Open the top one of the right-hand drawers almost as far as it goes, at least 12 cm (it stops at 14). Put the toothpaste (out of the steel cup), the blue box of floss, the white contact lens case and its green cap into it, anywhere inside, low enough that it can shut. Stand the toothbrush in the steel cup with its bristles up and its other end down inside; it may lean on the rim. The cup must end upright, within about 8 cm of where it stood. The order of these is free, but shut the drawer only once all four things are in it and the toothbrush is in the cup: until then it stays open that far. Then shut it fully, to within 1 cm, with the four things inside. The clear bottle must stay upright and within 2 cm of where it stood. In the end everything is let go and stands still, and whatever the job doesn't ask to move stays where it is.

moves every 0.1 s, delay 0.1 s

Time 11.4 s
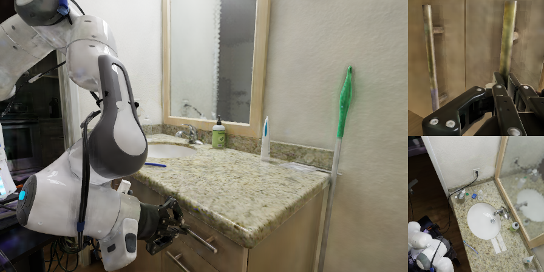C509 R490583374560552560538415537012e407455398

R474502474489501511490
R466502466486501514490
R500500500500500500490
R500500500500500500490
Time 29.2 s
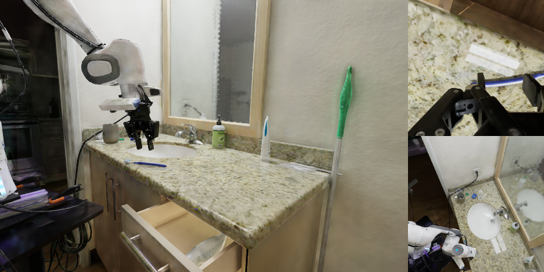C509 R445543437509599510408505539051e347411401

R468494557499493501500
R467494557499493501500
R468494557499492501506
R469494557500492501506
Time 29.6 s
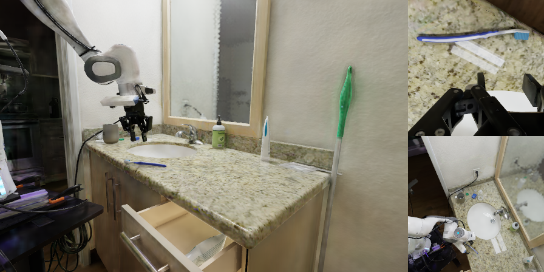C509 R433540459508599510404504529052e344410403

R468494557500493501500
R468494557500493502500
R468494558499493502500
R469495559499493501500
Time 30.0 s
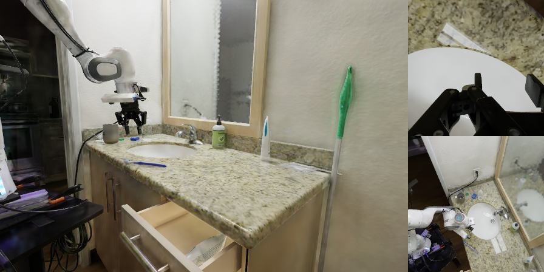C509 R419537483505599511402503517057e343410407

R469496558500492501500
R469496557500492501500
R470495557500493501500
R468494559499493501500
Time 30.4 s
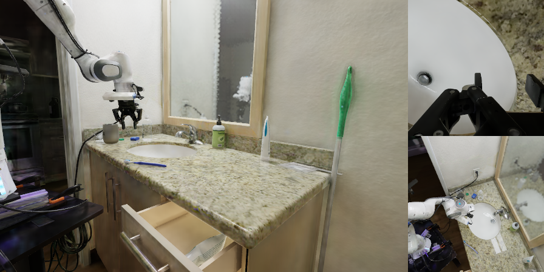C509 R405535508503599513400502505057e345412415

R467495558499492501500
R469495557499492501500
R470495557500493501500
R469495557500493501500
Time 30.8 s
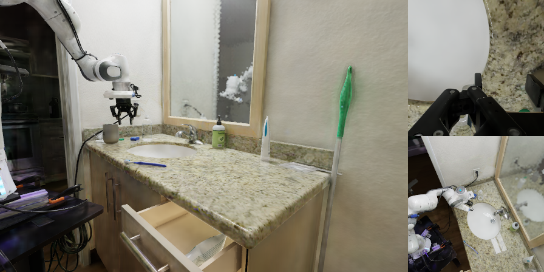C509 R391533532500599513400501492057e348416426

R468495557500492500500
R468495557499492500500
R469497557499493500500
R471498556499493501500
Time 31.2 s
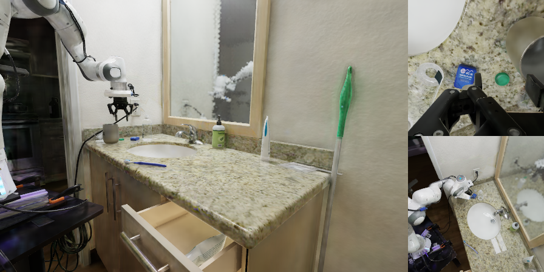C509 R376530556497599514402500480057e350422438

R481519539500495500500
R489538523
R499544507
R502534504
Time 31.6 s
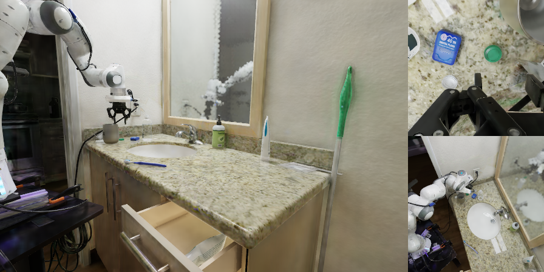C509 R370543568496599514403499475057e352430449

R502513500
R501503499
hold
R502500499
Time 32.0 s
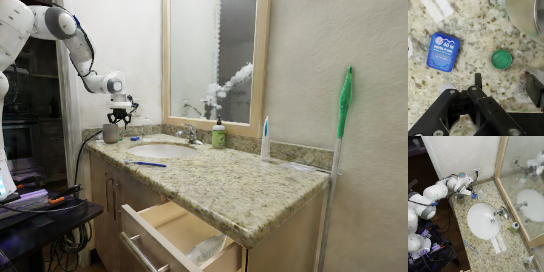C509 R370546568496599514403500475057e353432452

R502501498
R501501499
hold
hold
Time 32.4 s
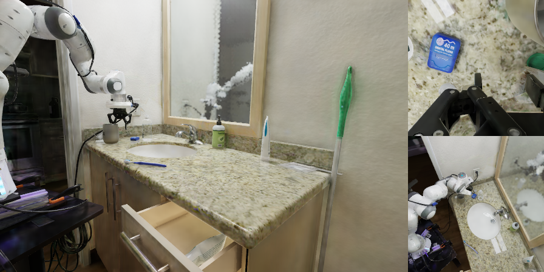C509 R370546568496599514403500476057e353432452

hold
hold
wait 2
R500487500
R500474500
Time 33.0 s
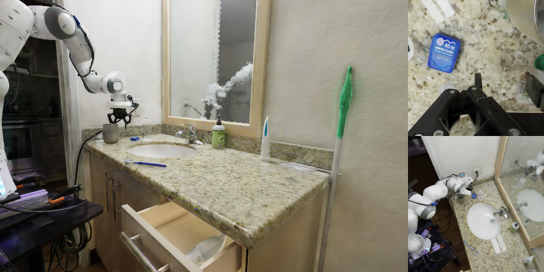C509 R371545568497599514403500476057e352431450

R495457490498499501495
R490452481496499502495
R480466463494498502482
R474483450492498502486
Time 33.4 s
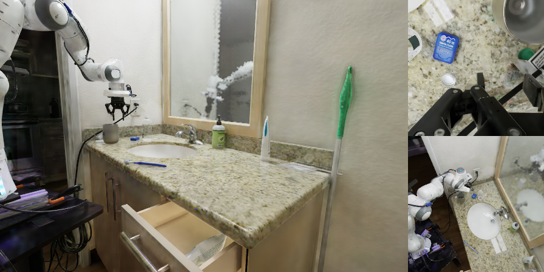C509 R365527557495600506404497474044e348423441

R473496451493498502476
R479494461494499502487
R487495475496499502488
R491498484
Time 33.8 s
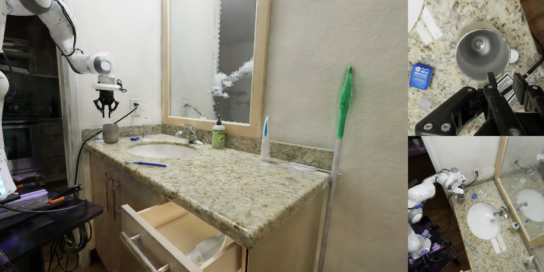C509 R358525544493600498404493473025e344418433

R496500494
R498500498
hold
hold
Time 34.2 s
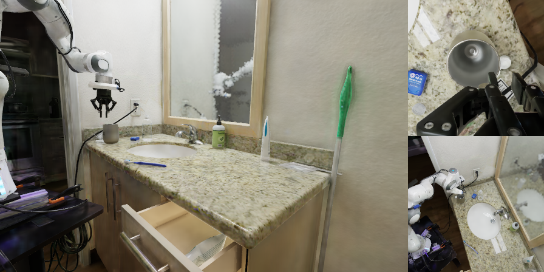C509 R357525542493600498404493473025e343417432

hold
R499510499
R498519497
R497528496
R497529497
R498523499
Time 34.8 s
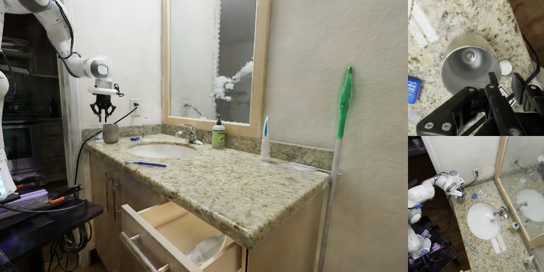C509 R356535540492600498404492473025e344418434

R499518500
R500511501
R500507500
R500503500499500499474
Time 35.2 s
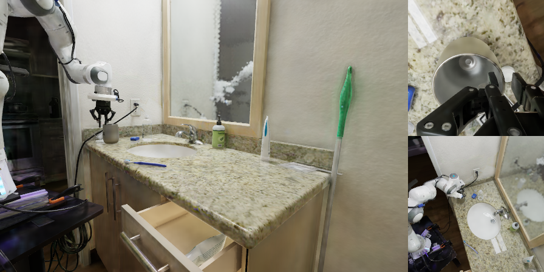C509 R356539540492600498404492472025e345419435

R500501500499500499474
R500501501499500500477
R501501501500500500488
R500502500500500500494
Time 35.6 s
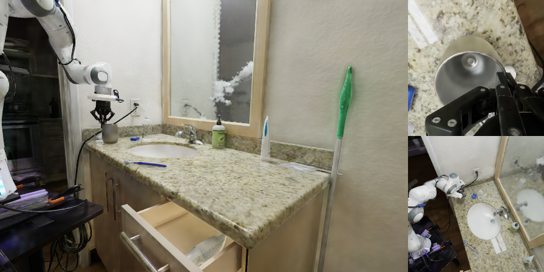C509 R356539541493600498404493473006e345419436

R500502500500500500494
R500502500500500500494
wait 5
R502499497
R504495495
R510495487
R514495483
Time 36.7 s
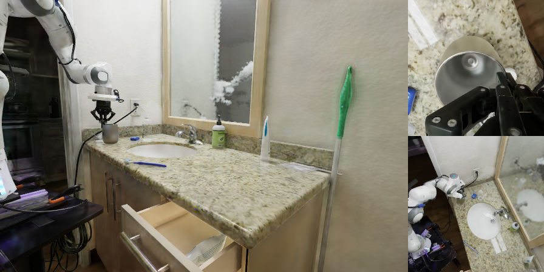C509 R357539538493600497404493473005e345418434

R515497482
R513499485
R507502491
R503503496
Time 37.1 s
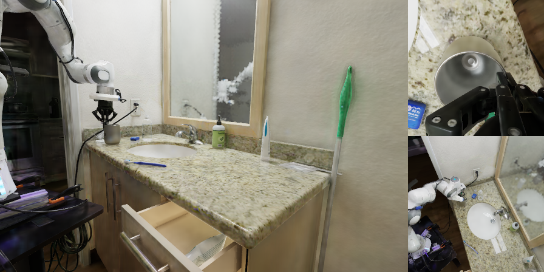C509 R363539532493600498404493473005e344417431

R500502499500500500520
R500502499500500500520
R500502499500500500519
R501499501501500500510
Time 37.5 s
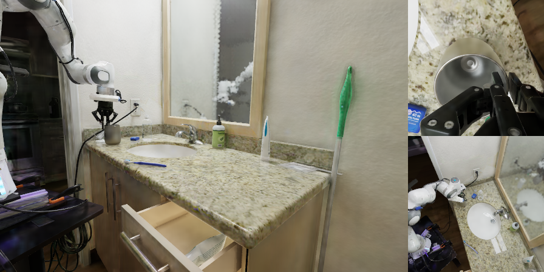C509 R363540532493600497404492473025e345417431

hold
hold
hold
hold
hold
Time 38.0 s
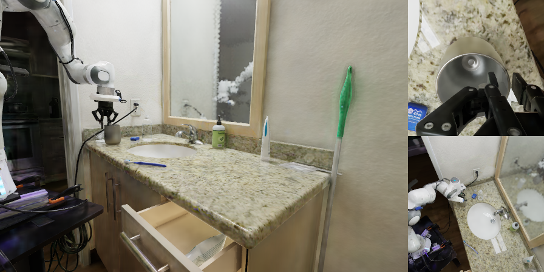C509 R363540532493600498404493473026e344416430

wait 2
R500492500
R501484500
R500471501500502499505
R499464502500504499505
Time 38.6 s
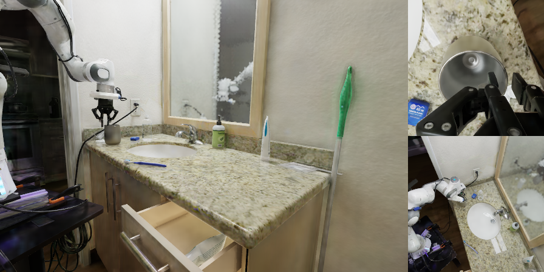C509 R364534532493600499404493474027e343415428

R492479504503511497500
R486498506505517495500
R479519508508521494511
R479522510509524494511
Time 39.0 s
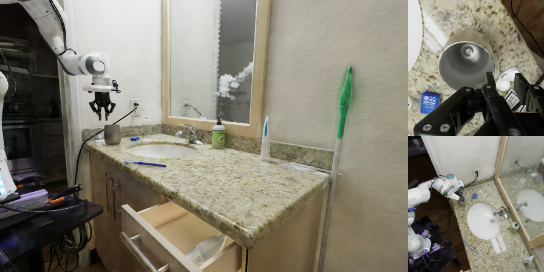C509 R358530535499600506400499496033e340414424

R480521509510525494508
R480521509510524494500
R479522510511523496509
R481522510511523497509
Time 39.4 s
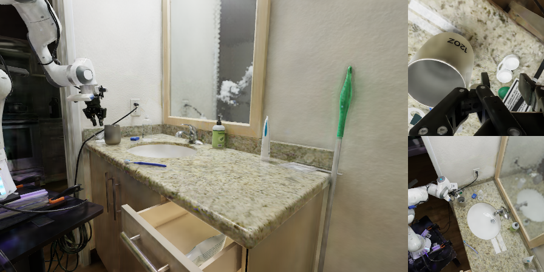C509 R349539538510598519405503532042e338414426

R486518509510519498509
R487514508509515498500
R492509506506509498500
R496506503503505499500
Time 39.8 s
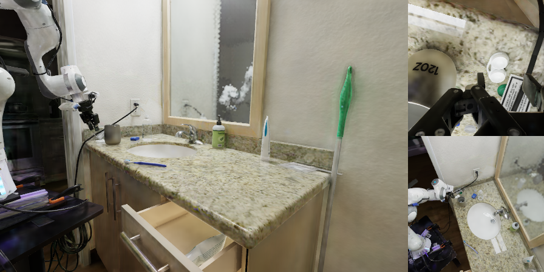C509 R343545541517594528415500553051e338416429

R499502503502503500500
R500501503
R500502502
hold
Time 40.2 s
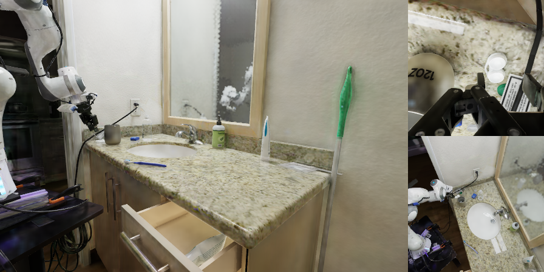C509 R343545541518594529416499555051e337416430

hold
hold
hold
hold
hold
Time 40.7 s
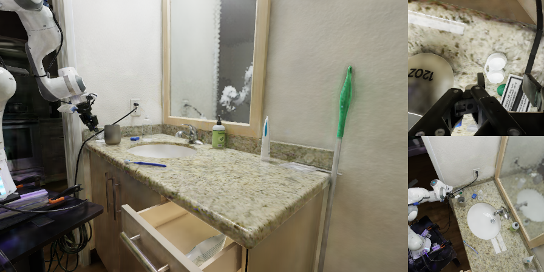C509 R343545542518594529416499555051e338417432

hold
R501508503500498500500
R503516507500496500500
R505525511500496500500
R507527512500496500500
R505522510
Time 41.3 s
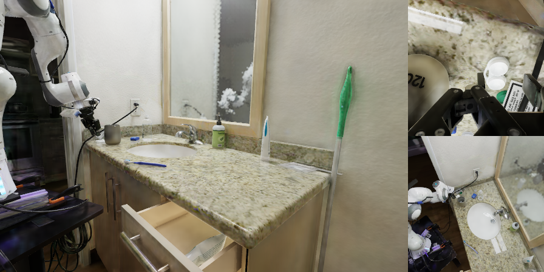C509 R345555545517594530413500550051e340420439

R503517507
R501508504
R500505502
R501502501500500500460
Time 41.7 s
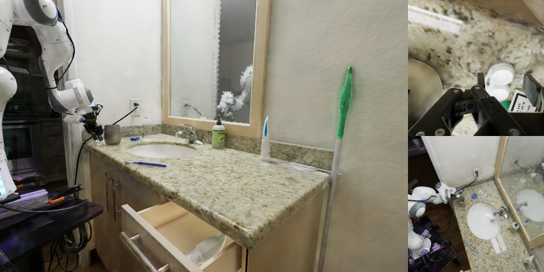C509 R346559547517594530413500549051e341423443

R501501501500500500460
R500500501500500500460
R500499500500500500462
R500500499500500500472
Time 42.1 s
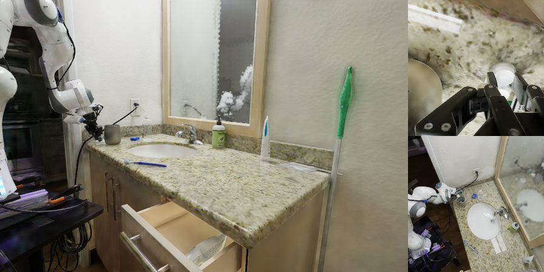C509 R346560547517594530413500549025e341423444

R500500499500500500474
R500500499500500500474
R500500499500500500474
R499494499
R499488498
R498471496
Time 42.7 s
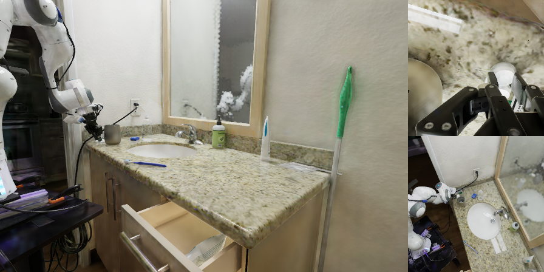C509 R346558547517594530413499549025e340422441

R498459494
R496447491
R495444490
R499447488
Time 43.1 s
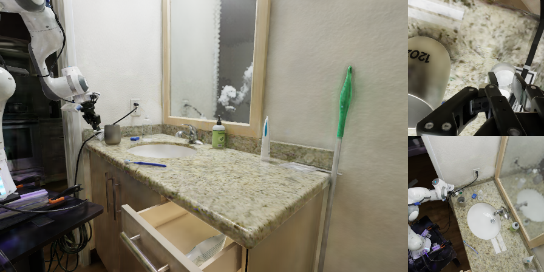C509 R344538545517594531413500550025e337415428

R504451486
R515466478498501501490
R522476472
R536491465498501502490
